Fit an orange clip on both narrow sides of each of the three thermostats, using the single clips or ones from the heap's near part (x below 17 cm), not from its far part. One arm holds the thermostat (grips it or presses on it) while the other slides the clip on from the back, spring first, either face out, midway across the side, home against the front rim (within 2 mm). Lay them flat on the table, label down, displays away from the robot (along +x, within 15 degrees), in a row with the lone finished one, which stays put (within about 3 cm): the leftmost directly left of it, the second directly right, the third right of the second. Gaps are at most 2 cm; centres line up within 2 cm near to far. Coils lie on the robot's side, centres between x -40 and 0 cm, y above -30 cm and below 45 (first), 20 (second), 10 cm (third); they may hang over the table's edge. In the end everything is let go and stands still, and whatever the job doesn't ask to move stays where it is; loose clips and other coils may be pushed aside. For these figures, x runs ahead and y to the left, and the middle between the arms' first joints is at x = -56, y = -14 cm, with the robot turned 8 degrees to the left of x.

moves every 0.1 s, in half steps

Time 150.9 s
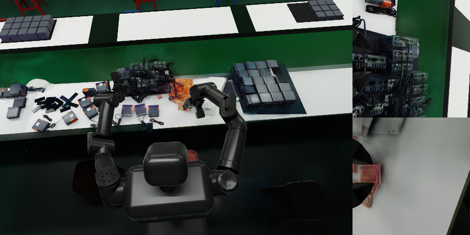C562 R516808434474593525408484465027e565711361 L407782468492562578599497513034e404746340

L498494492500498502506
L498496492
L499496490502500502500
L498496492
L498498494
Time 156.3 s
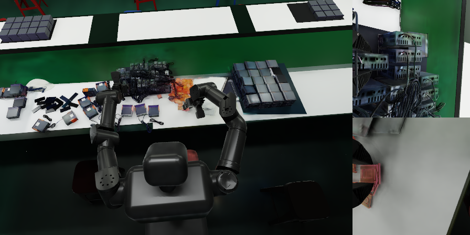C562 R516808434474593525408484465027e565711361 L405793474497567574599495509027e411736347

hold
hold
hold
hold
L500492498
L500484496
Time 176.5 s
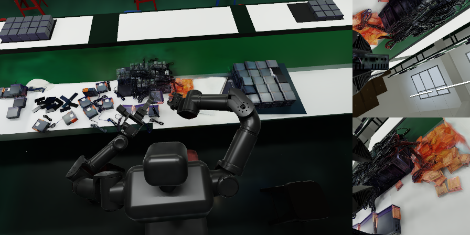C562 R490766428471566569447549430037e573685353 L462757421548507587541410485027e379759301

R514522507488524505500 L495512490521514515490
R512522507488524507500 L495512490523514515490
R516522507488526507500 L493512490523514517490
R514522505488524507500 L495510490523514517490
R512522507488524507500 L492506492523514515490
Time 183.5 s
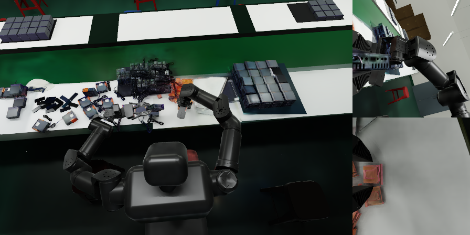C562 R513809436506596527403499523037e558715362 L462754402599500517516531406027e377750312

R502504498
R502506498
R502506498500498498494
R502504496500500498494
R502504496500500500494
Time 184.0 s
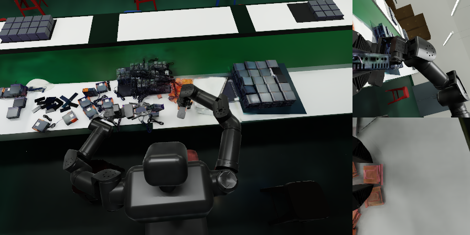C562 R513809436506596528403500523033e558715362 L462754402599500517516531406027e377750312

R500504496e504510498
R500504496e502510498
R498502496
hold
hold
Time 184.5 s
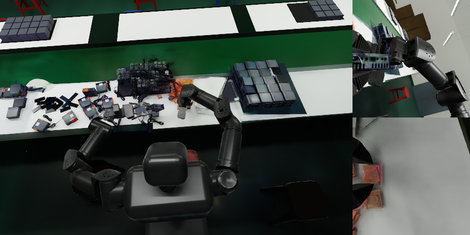C562 R514809436506596528403500522031e559715362 L462754402599500517516531406027e377750312

R498502498498500500469
R498502498498500500469
R498502498500500500473
R500502498500500500473
R498502498500500500473
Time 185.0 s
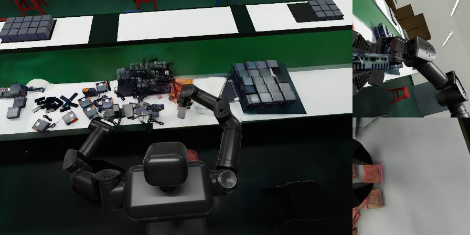C562 R514809436506596527403500523027e559715362 L462754402599500517516531406027e377750312

R500498498
R500492498
R500478498
R500462498
R500446500
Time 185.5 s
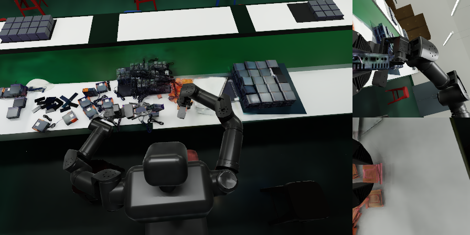C562 R514806434507596526403501522027e560714362 L462754402599500517516531406027e377750312

R498438500
R498446502
R498458502
R500476502
R500486506
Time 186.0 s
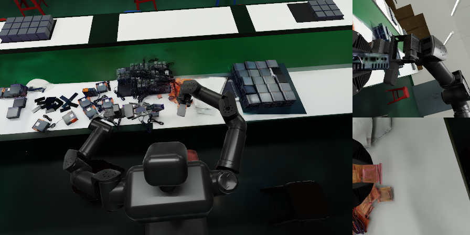C562 R513797433506596526402500522027e564709361 L462754402599500517516531406027e377750312

R502490506
R502490506
R502492506
R502492506
R502494504
R502496504
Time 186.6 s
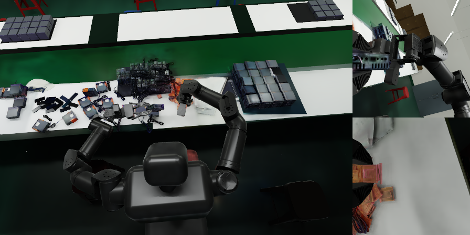C562 R513796433506596527403500523027e564708361 L462754402599500517516531406027e377750312

hold
hold
R498494498504496500490
R494488492510492499490
R487478479518484499490
R482472471522476499490
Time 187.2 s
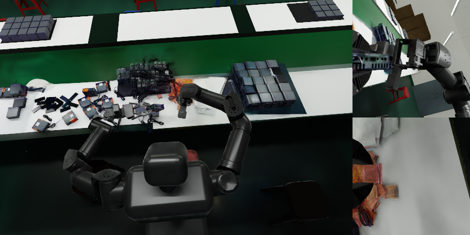C562 R512792432505593538401499515027e570706359 L462754402599500517516531406027e377750312

R480470467524474499490
R478470467524474501490
R478472465524474503490
R480474467524474505490
R480476465522472507490
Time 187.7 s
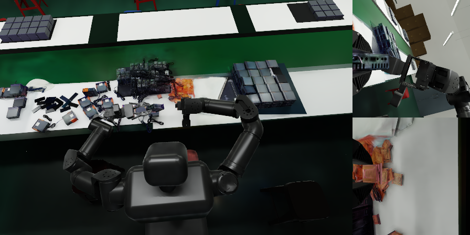C562 R508784426493582557400496493027e582702354 L462754402599500517516531406027e377750312

R482474467522472507490
R482474469520472507490
R482476469518472509490
R482476473520472509490
R483478473518472509490
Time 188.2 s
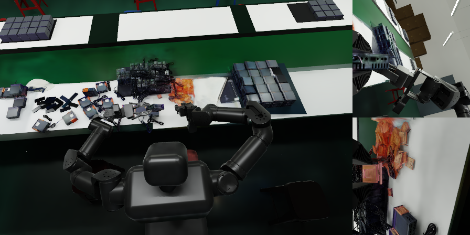C562 R502776419468566568407493463027e594702346 L462754402599500517516531406027e377750312

R482478471516470509490
R483476473516470509490
R482480473514470509490
R483480475514470509490
R483478477514470507490
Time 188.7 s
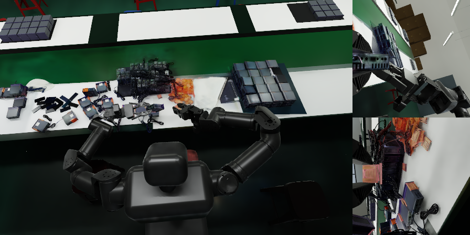C562 R497769413444552564422493437027e602704339 L462754402599500517516531406027e377750312

R483478479514468507490
R479478479512468507490
R483480483512470507490
R483476487512468505490
R485478487512468503490
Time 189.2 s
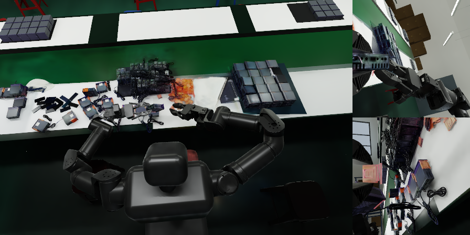C562 R490762407423542548447498415027e605704336 L462754402599500517516531406027e377750312

R480476491512468503490
R480478491512470501490
R478476491512468499490
R476474491512468499490
R474472497514468497490
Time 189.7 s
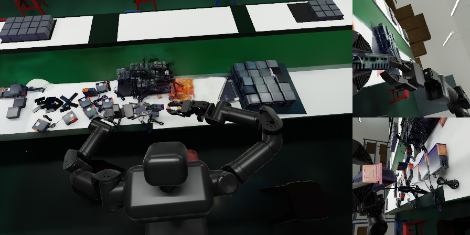C562 R484756403411538526475508403027e602702338 L462754402599500517516531406027e377750312

R472474494514468497490
R472470496514470495490
R472474496514470493490
R472472500517472491490
R474476503517476491490
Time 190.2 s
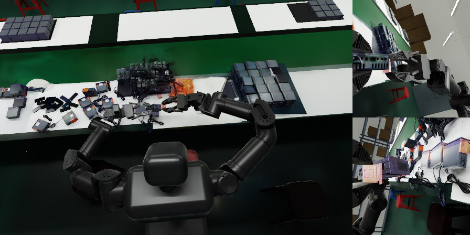C562 R477749401409542506504522403027e595699344 L462754402599500517516531406027e377750312

R476476503514480493490
R478482503512482493490
R484486503510488495490
R490490501506492496490
R496496500
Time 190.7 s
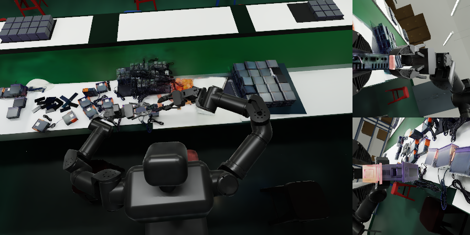C562 R473746401411546499517530406027e590696348 L462754402599500517516531406027e377750312

hold
hold
hold
R498504502502500502507
R496508502
R496516504500500502500
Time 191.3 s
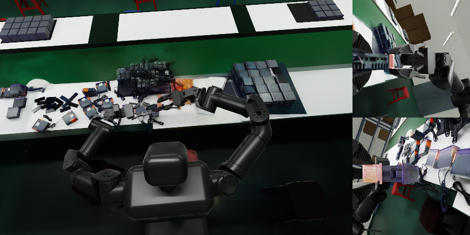C562 R472746402411545499517531407028e589696348 L462754402599500517516531406027e377750312

R494518506500500504500
R498522506
R500522506
R506520506
R510518507
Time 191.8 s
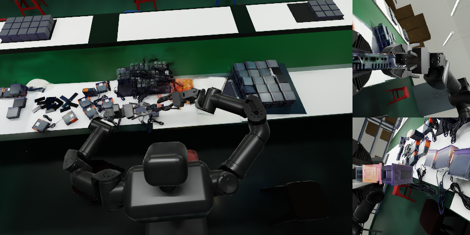C562 R472750403410544499517532407028e588699350 L462754402599500517516531406027e377750312

R508514504
R508512504
R510514505
R512516507
R510512505
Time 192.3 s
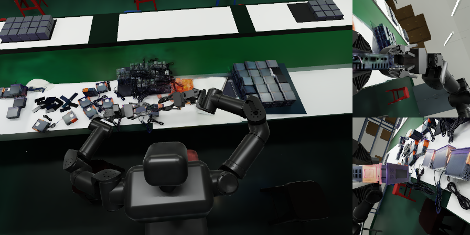C562 R473752404410543498517532407028e588700350 L462755403598500517517531406027e377750312

R508512504
R510516507
R510518507
R510516507
R510516507
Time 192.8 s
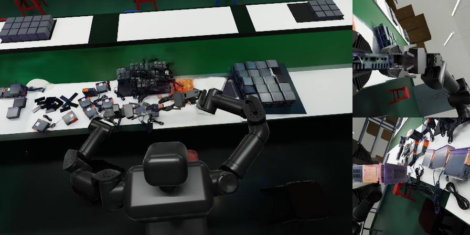C562 R474753404410543498517532407028e589701350 L462755403598500518517531406027e377750312

R510516507
R508514506
R506510504
R508510504
R510508505
R512508503
R510508505
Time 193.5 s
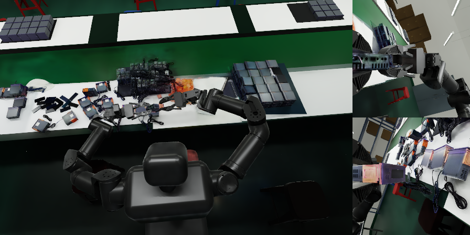C562 R474753404410543498517532407028e589701350 L462755403598500517516531406027e377750312

R510508505
R504504502
R498500500
hold
hold
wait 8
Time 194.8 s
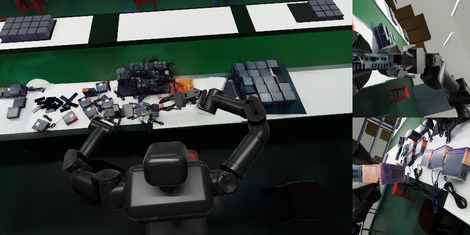C562 R474753404410543498517531407028e589701350 L462754403598500517516531406027e377750312

R502502500500500500514
R502500500500500500510
R502498500500500500507
R502494498 L498502504
R510486497 L498502500
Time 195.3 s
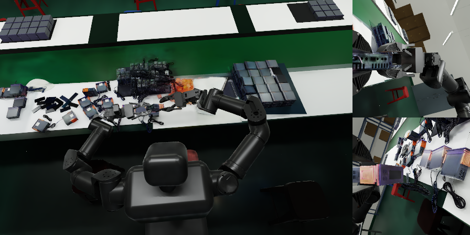C562 R475753405410544499516531406037e589701349 L462754402599500517516532406027e377750312

R516478495 L500504498502500502490
R516478495 L500504498
R514478495 L500506496502498504490
R516478495 L500506494
R518474497 L501508490502498504490
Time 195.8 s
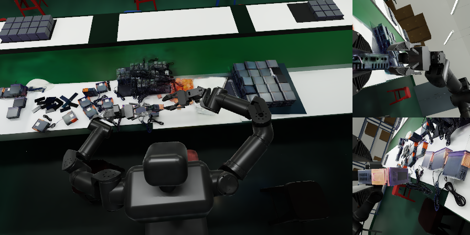C562 R480748404410544499516531406037e593699346 L462754401598501518516534407027e376750311

R518474497 L503510490
R512480497 L502508492502500504490
R512480497 L502508492504500504490
R514476495 L503508490504498504490
R518472499 L503510488504498506490
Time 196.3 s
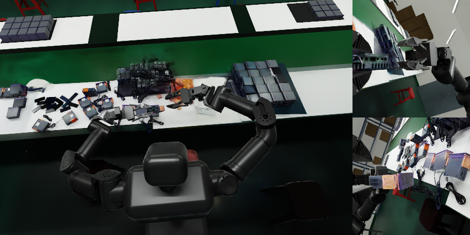C562 R484743404410544499516531406037e596697344 L463755399598504519516537409027e375749309

R516472497 L503510488504498506490
R512476499 L503508490
R512476497 L503508488502498504490
R516474497 L503510486504498506490
R516472499 L505512486504498506490
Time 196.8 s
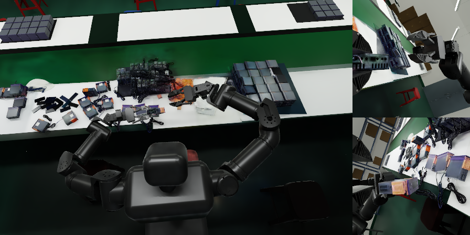C562 R488738404410544499516531406037e598695341 L464756397598507521516541410027e373747306

R514474499 L505512486504498506490
R514476499 L505512480506498508490
R514476499 L505514476509496511490
R508484498 L508514472509496513490
R502492498 L510514471507496510490
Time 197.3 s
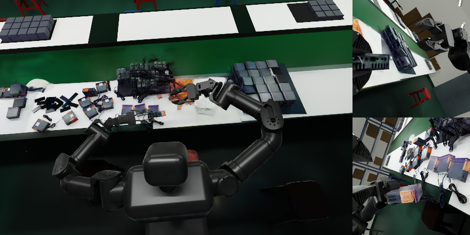C562 R491734404410544499516531406037e600694339 L465758392596513525515549414027e369744302

R498496498 L509518474509496513490
R498496498 L511524477509496515490
R498496498 L511522477509496513490
L507516482506498508490
L508520494506498508490
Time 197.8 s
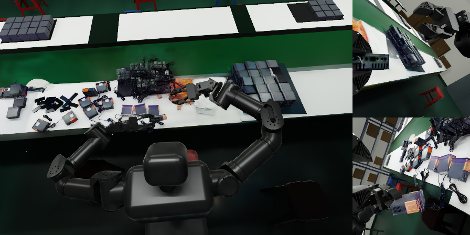C562 R491734404410544499516531406037e600694339 L468762387593521529513557419027e367741298

L510528503509496513490
L514530503509496513490
L512524503508496508490
L512524505508496508490
L512528505507496510490
